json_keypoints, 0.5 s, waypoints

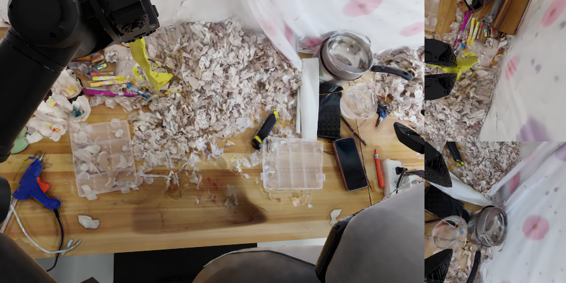R 372 -455 230, 75 30 -59, 36 -93 -1, 92. L 526 200 255, 36 -10 -93, 35 -91 24, 9. Camera 151 200 860, 23 -23 -95, -5 -97 22
{"right": {"points": [281.6, -490.7, 300.6, 351.8, -402.5, 231.0, 392.3, -507.4, 229.6]}, "left": {"points": [481.8, 212.1, 366.4, 530.6, 186.9, 258.8, 520.5, 212.7, 252.0]}}

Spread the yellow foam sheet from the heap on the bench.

{"left": {"points": [476.2, 210.0, 373.7, 524.8, 188.6, 265.6, 517.5, 206.5, 260.6]}}
